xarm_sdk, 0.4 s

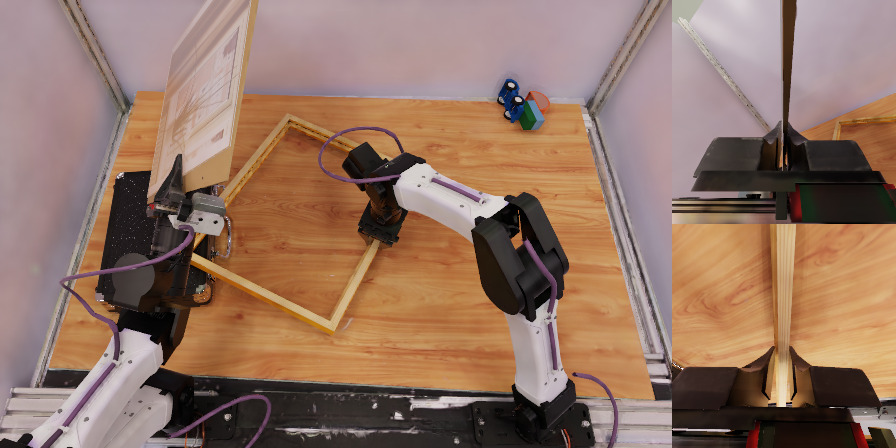R 339 -43 40, 26 -3 -97, -42 -90 -9, 21. L 306 265 331, 89 -15 43, 13 -82 -55, 6. Camera -171 12 950, 51 3 -86, 2 -100 -2
right.set_servo_cartesian([338.5, -43.1, 40.2, -174.8, -14.3, -26.5])
right.set_gripper_position(197)
left.set_servo_cartesian([305.9, 264.5, 330.8, -52.4, -45.7, -128.2])
left.set_gripper_position(52)

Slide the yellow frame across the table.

right.set_servo_cartesian([345.0, -114.1, 61.7, -172.4, -15.7, -18.0])
right.set_gripper_position(0)
left.set_servo_cartesian([307.0, 262.5, 328.7, -52.4, -46.3, -128.7])
left.set_gripper_position(0)
